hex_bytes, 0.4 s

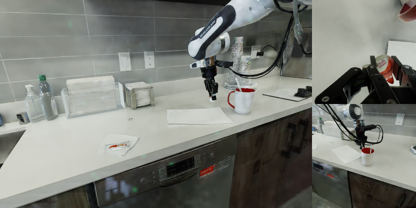R 291 249 843, 20 98 1, 5 0 -100, 29. Camera 314, -1 31 95, 100 5 0

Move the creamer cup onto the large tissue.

73B96C8EA800800800ADB
